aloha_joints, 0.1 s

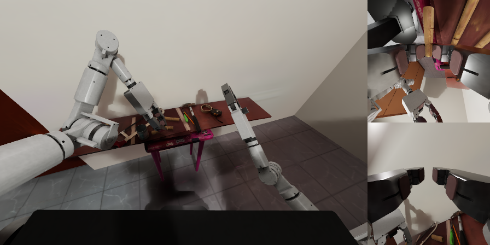R joints 107 -60 -119 -99 64 -20 11, 631 -217 329, 84 29 45, 53 -55 -64, 32. L joints -154 -101 106 -67 -49 122 -138, 542 118 109, -18 -46 -87, 98 -6 -17, 19. Torso joints 97. Base. Camera 59 0 633, 71 0 -70, 0 -100 0
[-2.690, -1.757, 1.858, -1.173, -0.859, 2.134, -2.410, 0.18, 1.872, -1.055, -2.073, -1.733, 1.110, -0.354, 0.196, 0.32, 0.097, 0.000, 0.000, 0.000]

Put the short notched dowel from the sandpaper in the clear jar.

[-2.644, -1.716, 1.673, -1.193, -0.918, 2.148, -2.320, 0.17, 1.872, -1.055, -2.073, -1.733, 1.110, -0.354, 0.196, 0.34, 0.097, 0.000, 0.000, 0.000]
